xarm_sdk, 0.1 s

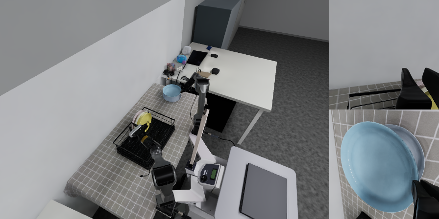R 277 -620 98, 49 11 -86, -84 -19 -51, 2. L 363 50 286, 94 -34 -4, -32 -93 18, 26. Camera -91 502 1101, 30 -61 -73, -89 -45 1
right.set_servo_cartesian([277.3, -619.9, 97.8, -149.7, -0.3, -77.4])
right.set_gripper_position(19)
left.set_servo_cartesian([362.6, 49.7, 286.4, 102.6, -79.5, 58.0])
left.set_gripper_position(220)

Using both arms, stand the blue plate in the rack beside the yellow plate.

right.set_servo_cartesian([278.9, -621.3, 111.7, -148.4, -0.9, -77.3])
right.set_gripper_position(0)
left.set_servo_cartesian([362.6, 49.7, 286.3, 102.6, -79.5, 58.0])
left.set_gripper_position(219)
